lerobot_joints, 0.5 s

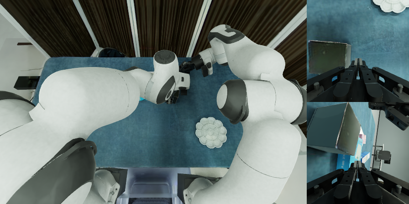R joints -4 48 -1 -85 56 88 84, 604 -92 134, -33 86 -39, -16 35 92, 1. L joints -22 10 -12 -133 -12 147 22, 442 -69 148, 0 -17 -99, -100 3 0, 1. Camera 115 0 870, 38 3 -92, 7 -100 0
{"right_j1.pos": -4.1, "right_j2.pos": 48.2, "right_j3.pos": -1.0, "right_j4.pos": -84.7, "right_j5.pos": 56.3, "right_j6.pos": 87.5, "right_j7.pos": 84.3, "right_grip.pos": 1, "left_j1.pos": -21.7, "left_j2.pos": 9.8, "left_j3.pos": -12.1, "left_j4.pos": -132.7, "left_j5.pos": -11.5, "left_j6.pos": 147.1, "left_j7.pos": 22.4, "left_grip.pos": 2}

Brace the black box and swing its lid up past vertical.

{"right_j1.pos": -4.7, "right_j2.pos": 49.4, "right_j3.pos": -0.4, "right_j4.pos": -84.8, "right_j5.pos": 58.2, "right_j6.pos": 87.4, "right_j7.pos": 84.5, "right_grip.pos": 0, "left_j1.pos": -21.0, "left_j2.pos": 11.3, "left_j3.pos": -12.7, "left_j4.pos": -131.8, "left_j5.pos": -11.6, "left_j6.pos": 147.4, "left_j7.pos": 22.6, "left_grip.pos": 0}
